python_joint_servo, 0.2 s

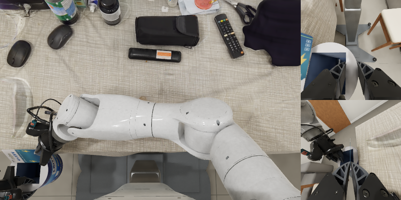R joints -50 -99 -5 -67 63 37 14, 119 328 64, -38 68 -62, 85 0 -53, 1. L joints 34 5 52 -97 2 -21 -5, 0 379 -25, -1 -43 -91, -100 1 0, 27. Camera 153 0 849, 16 -2 -99, 0 -100 2
right.servo_j([-0.878, -1.729, -0.089, -1.165, 1.108, 0.648, 0.251])
right.gripper.move(0.001)
left.servo_j([0.592, 0.085, 0.903, -1.701, 0.041, -0.361, -0.084])
left.gripper.move(0.027)

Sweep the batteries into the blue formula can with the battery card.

right.servo_j([-0.824, -1.698, -0.070, -1.202, 1.114, 0.675, 0.284])
right.gripper.move(0.000)
left.gripper.move(0.000)
